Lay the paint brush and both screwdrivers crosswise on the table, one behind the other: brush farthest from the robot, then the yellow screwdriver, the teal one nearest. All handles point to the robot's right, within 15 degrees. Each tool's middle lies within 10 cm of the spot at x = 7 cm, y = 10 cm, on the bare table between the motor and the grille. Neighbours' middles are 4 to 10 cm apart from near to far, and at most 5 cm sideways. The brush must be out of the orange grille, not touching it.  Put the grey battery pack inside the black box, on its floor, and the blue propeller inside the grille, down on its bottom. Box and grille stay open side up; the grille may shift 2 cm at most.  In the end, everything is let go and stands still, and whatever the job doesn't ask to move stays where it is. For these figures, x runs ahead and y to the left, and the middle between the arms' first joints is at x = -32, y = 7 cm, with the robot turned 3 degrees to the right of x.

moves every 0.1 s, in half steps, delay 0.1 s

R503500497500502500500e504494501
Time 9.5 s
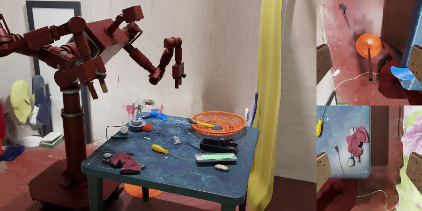C520 R442612589531595491465503406074e361555560 L534665795502600499469499405074e504647830

R514502491499508503500e518478502
R530504483496516506500e544456503
R547508477493520509500e568440507
R566516476491522510500e596432512
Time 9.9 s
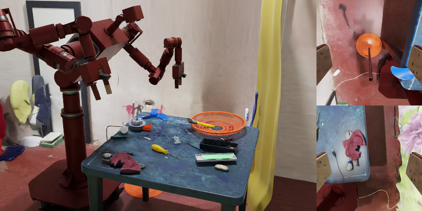C520 R449612585526595485454498411074e371547562 L534665795502600499469499405074e504647830

R584530480489524510500e623436517
R600548489486522509500e649448525
R612570509487518507500e670468535
R620594533489514506500e685496546
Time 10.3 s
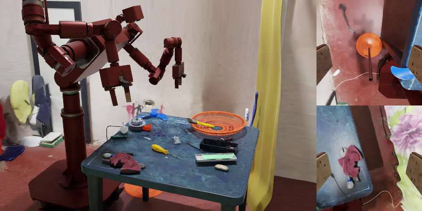C520 R471622583518594472439488422074e401538568 L534665795502600499469499405074e504647830

R620618561493508505500e691528559
R612640592499504503500e684558570
R597658622503502501500e672584583
R572666646508498499500e652602592
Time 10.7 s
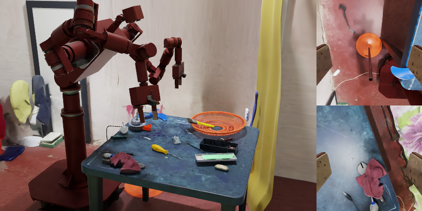C520 R497652601516594469434486426074e438548582 L534665795502600499469499405074e504647830

R546662664513496500500e621612595
R522650668515498501500e596614595
R502628661518498502500e568602588
R489600642516498503500e546584575
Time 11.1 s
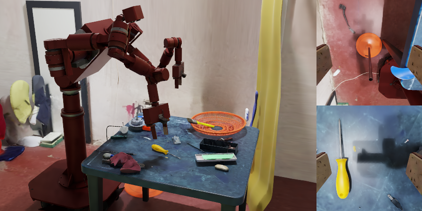C520 R504684637517597480435496424074e461569601 L534665795502600499469499405074e504647830

R485570607513500502500e528562556
R488538562507498502500e513534531
R493512522e504512511
R496502501
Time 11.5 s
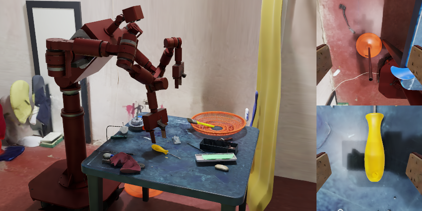C520 R502694653516598486436500423074e466580610 L534665795502600499469499405074e504647830

R499498496
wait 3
R499506496500502500493
R498512494500500500493
R497516492500498500488
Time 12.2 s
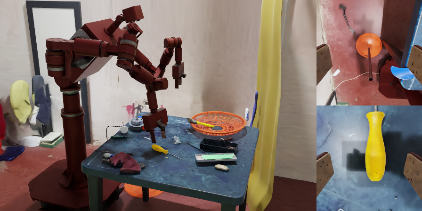C520 R502695652516598486435500424068e466581610 L534665795502600499469499405074e504647830

R496520489500500500489
R497522491500500500491
R497522492500500500493
R499522496
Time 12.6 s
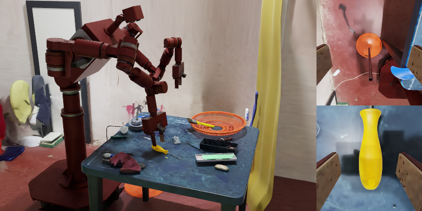C520 R502699650516598486436500423053e466584610 L534665795502600499469499405074e504647830

R499522498
R500522500
R500522500
R498518501e496522495
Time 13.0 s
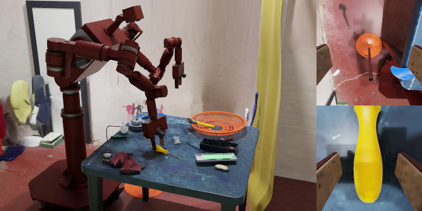C520 R502704650516598486435500424052e466587610 L534665795502600499469499405074e504647830

R498512501e495520493
R500506500500500500464
R499502498500500500464
R499500498500500500490
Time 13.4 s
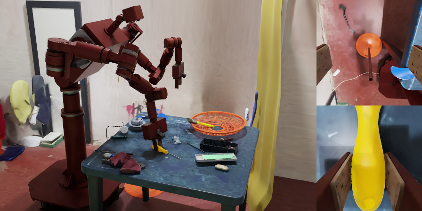C520 R502706650517598486436500423028e465590609 L534665795502600499469499405074e504647830

R500500500500500500489
R500500500500500500489
R501486502
R501474504
R506452523500490500490
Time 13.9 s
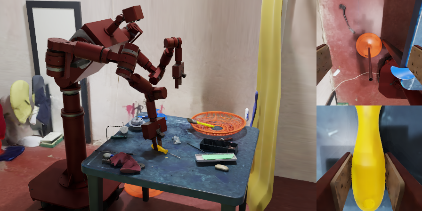C520 R501704650516598486436500423028e466588610 L534665795502600499469499405074e504647830

R509432543500482500490
R508458529500490500490
R504490505
hold
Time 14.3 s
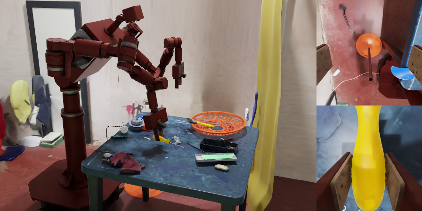C520 R503694656518598488442500419028e466582611 L534665795502600499469499405074e504647830

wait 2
R499500509500488500490
R498500518500476500490
R499500522499470498490
R501500525499466498490
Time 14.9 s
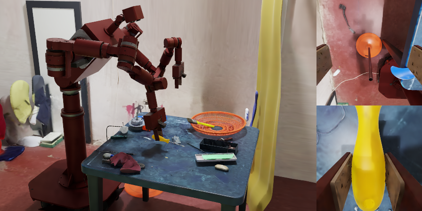C520 R502695659519598490455500411028e467582612 L534665795502600499469499405074e504647830

R499500528499464498490
R499500528501464497490
R499500528502464499490e498510494
R499500526500464500490e499512496
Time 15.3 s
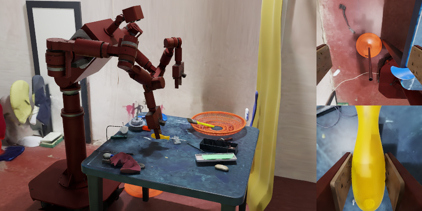C520 R503694665523597496483500401028e467582613 L534665795502600499469499405074e504647830

R499500528499464498490
R499500528499464498490
R499500528502464499490
R499500528502464499490
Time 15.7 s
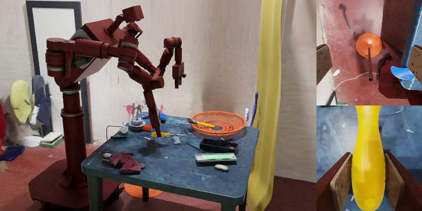C520 R502695670524597502512500401028e467583613 L534665795502600499469499405074e504647830

R499500528499466498490
R501502527499466498490
R501502527502464499490e498520494
R503502526502464499490e497522492
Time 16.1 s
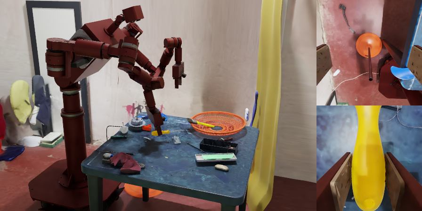C520 R502695677523597510540500408028e467585613 L534665795502600499469499405074e504647830

R505504526502466499490
R505506526502466499490
R507506525501464497490
R509506524502466499490
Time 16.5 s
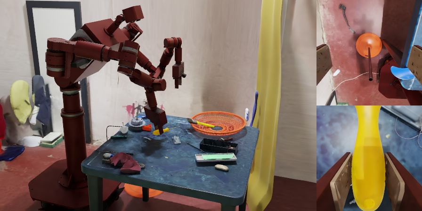C520 R504696681521597516564499423028e467589613 L534665795502600499469499405074e504647830

R511508526502468499490
R511508526502468499490
R511508524500468500490
R512510521502470499490
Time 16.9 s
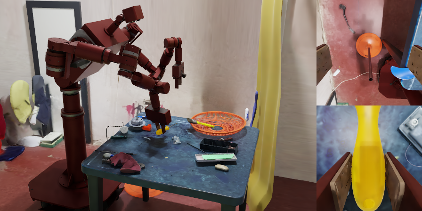C520 R507698687516596521582499442028e466594615 L534665795502600499469499405074e504647830

R512510521502470499490e495538510
R512510521501470502490e497538514
R512512521503472501490
R512514521502474499490
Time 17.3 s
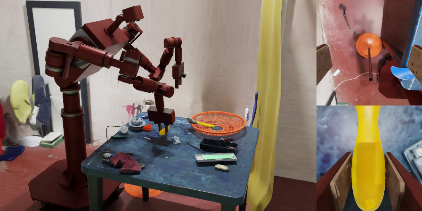C520 R510700691511596526593499463028e466600619 L534665795502600499469499405074e504647830

R507520514500482500490
R501524510501492502490
R499520504
R499516503
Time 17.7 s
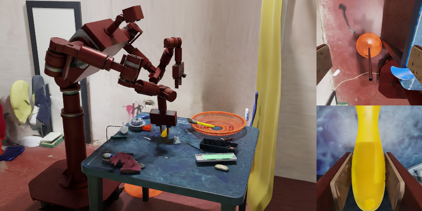C520 R511704693508596526596500472028e466605622 L534665795502600499469499405074e504647830

R501508502502500499515
R500502500500500500515e496510495
R500500500500500500505
hold
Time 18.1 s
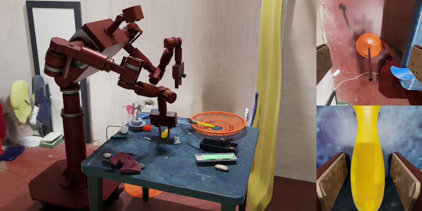C520 R511705693508596527596500472042e465607622 L534665795502600499469499405074e504647830

hold
hold
R500478500
R500454500
R510430475
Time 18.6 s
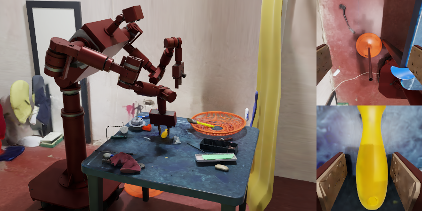C520 R510701694508596527596500472042e465604620 L534665795502600499469499405074e504647830

R517416453
R512450468
R504488492
hold
